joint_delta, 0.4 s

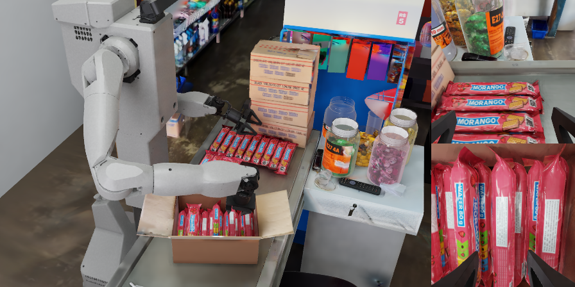R joints -42 -54 56 91 10 -12 91, 516 -282 140, -27 19 -94, 93 31 -20, 46. L joints -30 3 3 -126 3 27 0, 449 249 167, 93 1 -37, 1 -100 -1, 89. Camera 881 -1517 1321, -28 78 -56, 94 34 0

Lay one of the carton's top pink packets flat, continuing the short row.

R504498502501499504497501 L500501502503501497502499
